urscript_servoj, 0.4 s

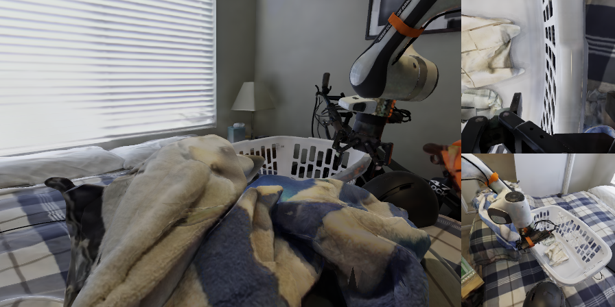R joints -38 14 -12 -131 17 154 -133, 370 -432 224, 16 -6 -99, -92 35 -17, 89. Camera 454 444 484, 30 -92 -25, -95 -31 1
servoj([-0.6577, 0.2490, -0.2088, -2.2892, 0.3047, 2.6916, -2.3142])
rq_move(0)

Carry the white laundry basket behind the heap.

servoj([-0.6596, 0.2490, -0.2073, -2.2885, 0.3063, 2.6898, -2.3252])
rq_move(123)
